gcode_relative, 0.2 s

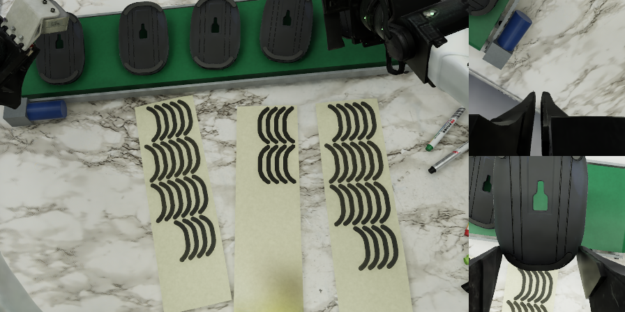R 506 -99 155, 73 19 -65, 23 -97 -2, 79. L 384 404 161, 16 -18 -97, -71 -70 1, 8. Camera 4 0 852, 38 10 -92, 4 -99 -9

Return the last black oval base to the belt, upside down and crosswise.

T1 G91 G1 X13.6 Y-20.8 Z-7.2 A0.2 B-0.9 C-2.3 S68.3
T2 G91 G1 X0.0 Y0.0 Z0.0 A0.0 B0.0 C0.0 S8.3
